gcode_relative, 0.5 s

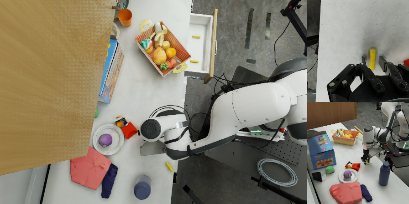R 517 306 12, 0 -1 -100, 86 51 -1, 39. Camera 496 343 995, 8 -18 -98, -91 -41 0

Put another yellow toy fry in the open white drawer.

G91 G1 X1.9 Y0.5 Z0.8 A-0.1 B-0.3 C0.3 S0.0
